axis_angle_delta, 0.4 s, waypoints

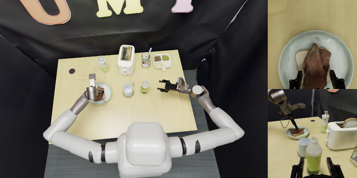R 426 -179 217, 34 92 -20, 94 -34 0, 53. L 461 316 72, 36 2 -93, 4 -100 0, 65. Camera 29 38 1234, 35 -2 -94, -8 -100 -1

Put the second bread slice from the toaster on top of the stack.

right position: 0.0 0.0 0.0; gripper: 5.4
left position: 4.8 -7.3 6.3; rotation: -0.06 -0.92 -0.38 10.0; gripper: 6.5
